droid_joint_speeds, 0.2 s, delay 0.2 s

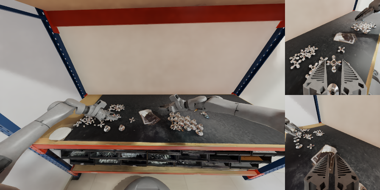R joints 6 -69 -76 -101 64 -18 18, 648 -126 152, 53 63 -57, 76 -64 0, 22. L joints 46 61 3 -99 -24 38 -55, 569 301 117, 45 -52 -73, -77 -64 -1, 64. Base. Camera 59 26 665, 85 3 -53, 2 -100 -2

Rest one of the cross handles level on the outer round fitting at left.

[0.00, 0.00, 0.00, 0.00, 0.00, 0.00, 0.00, 0.81, 0.72, 0.01, -0.57, 0.11, -0.04, -0.24, -0.03, 0.51, 0.000, 0.000, 0.01]
